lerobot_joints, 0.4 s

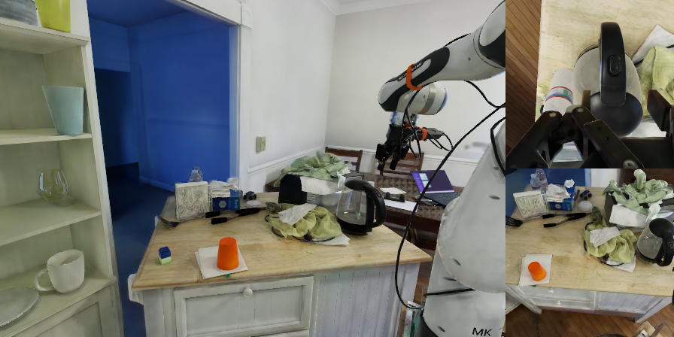R joints -5 -16 -61 -121 -9 123 -28, 212 -514 303, 17 -11 -98, 55 83 0, 58. Camera 93 556 512, 55 -80 -23, -82 -57 2
{"j1.pos": -4.7, "j2.pos": -16.4, "j3.pos": -61.2, "j4.pos": -121.4, "j5.pos": -8.8, "j6.pos": 123.3, "j7.pos": -27.5, "grip.pos": 66}

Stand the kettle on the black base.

{"j1.pos": -4.9, "j2.pos": -17.2, "j3.pos": -60.0, "j4.pos": -122.7, "j5.pos": -9.4, "j6.pos": 124.1, "j7.pos": -26.3, "grip.pos": 66}
